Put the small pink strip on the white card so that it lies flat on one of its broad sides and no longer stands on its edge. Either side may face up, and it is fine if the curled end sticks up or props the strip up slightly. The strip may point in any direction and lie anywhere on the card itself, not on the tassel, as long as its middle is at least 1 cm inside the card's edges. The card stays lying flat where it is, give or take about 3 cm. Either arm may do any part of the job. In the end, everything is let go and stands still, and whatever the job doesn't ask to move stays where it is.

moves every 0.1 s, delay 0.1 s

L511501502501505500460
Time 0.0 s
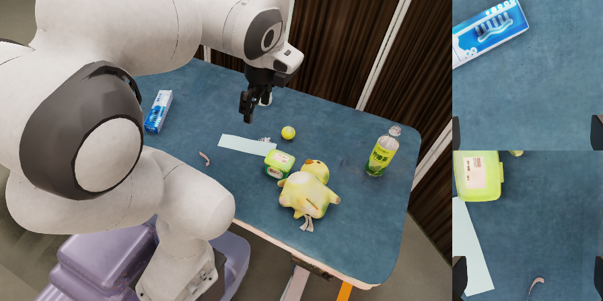C548 R517634404500600499446499416085e452548306 L410636472497600496446495416085e349548375

L523502504503511500460
L537504505504518500460
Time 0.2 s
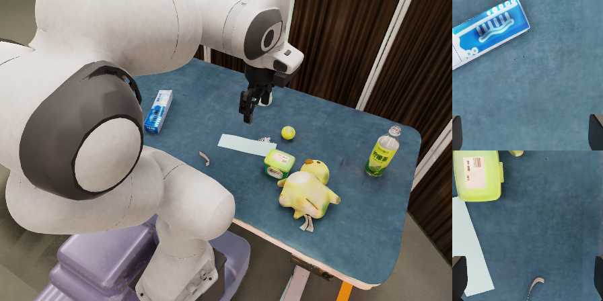C548 R517634404500600499446499416085e452548306 L411636472497600497444496417074e349548375

L547508504505522500461
L542509503504519501470
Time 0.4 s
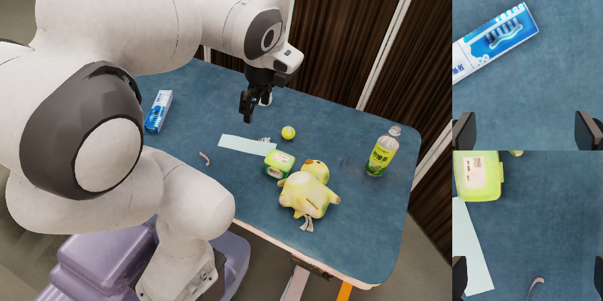C548 R517634404500600499446499416085e452548306 L417636473498600501436500423056e349547377

L543512502503520501479
L543514501504522501488
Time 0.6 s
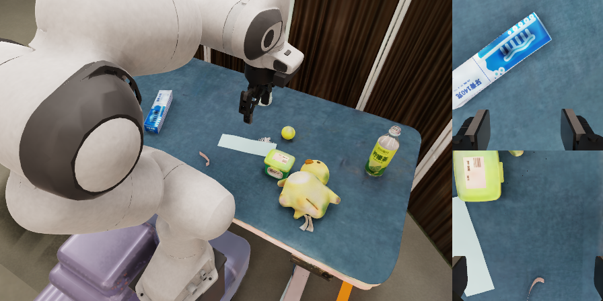C548 R517634404500600499446499416085e452548306 L423637472499600504430502429039e350546379

L537513501503519501500
L539515497504520502500
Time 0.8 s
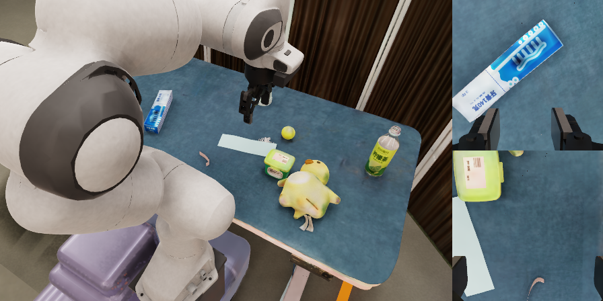C548 R517634404500600499446499416085e452548306 L429639472500600506423504436035e352545382

L541517495504522502500
L536516495504519502500
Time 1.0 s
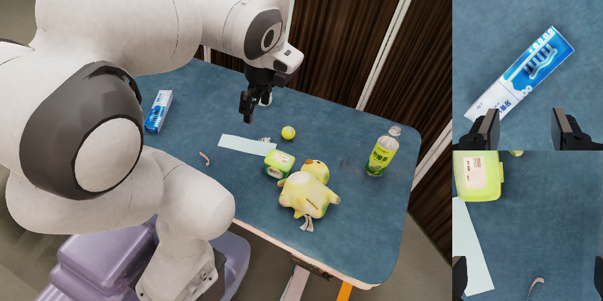C548 R517634404500600499446499416085e452548306 L435641472500600509417505444035e353544384

L537519492504520502500
L537521490505522502500
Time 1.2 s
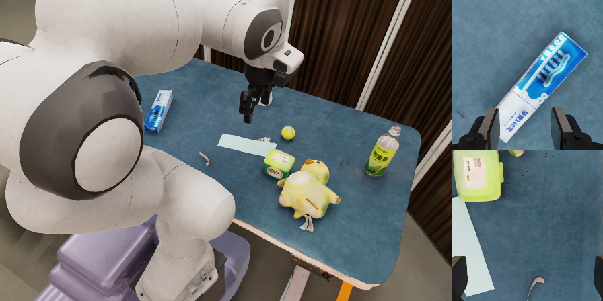C548 R517634404500600499446499416085e452548306 L440643470501599511413506452035e355543386

L532520491504520501500
L532523486505521501500
